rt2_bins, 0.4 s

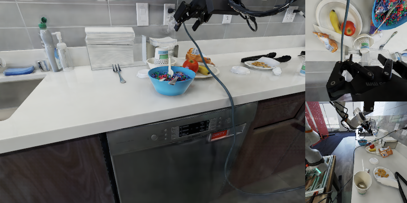R 683 199 202, 64 -3 -77, 8 100 3, 88. Camera 197 662 248, 73 -46 -50, -54 -84 0

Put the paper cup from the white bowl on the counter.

0 149 135 120 125 124 133 0
